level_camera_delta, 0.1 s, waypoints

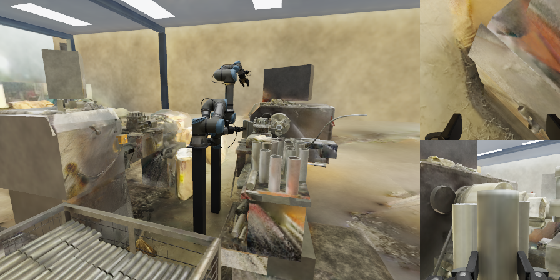R 313 360 2118, 94 -7 33, 33 -1 -94, 43. L 444 -23 2892, 43 88 20, 47 -3 -88, 87. Camera 1384, 0 22 98, 100 0 0

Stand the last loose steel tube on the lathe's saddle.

R509513501501500500460 L500500499500501500501
